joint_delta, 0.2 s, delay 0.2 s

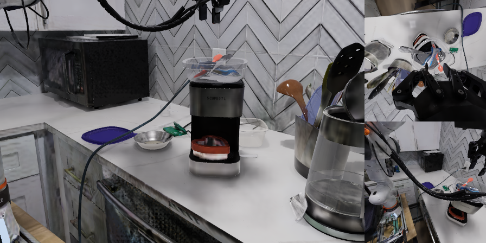R joints -17 7 -34 -69 20 79 -34, 446 -368 415, 20 12 -97, 21 96 17, 46. Camera -214 -850 392, 72 63 -29, 65 -76 0

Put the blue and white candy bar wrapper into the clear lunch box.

done
